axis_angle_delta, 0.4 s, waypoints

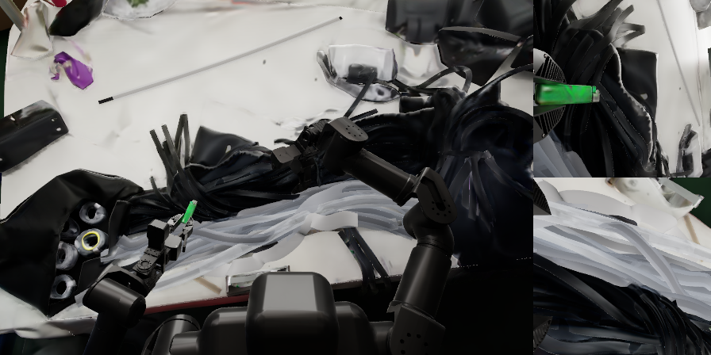R 476 -32 216, -23 36 -91, 85 53 0, 94. L 371 279 184, 79 -29 -54, -36 -93 -2, 23. Camera 43 50 1207, 42 -3 -91, -4 -100 1

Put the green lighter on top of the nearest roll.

right position: 0.0 0.0 0.0; rotation: -0.51 -0.11 0.85 0.2; gripper: 9.4
left position: -4.6 10.8 -2.0; rotation: -0.04 -0.14 0.99 25.4; gripper: 1.2
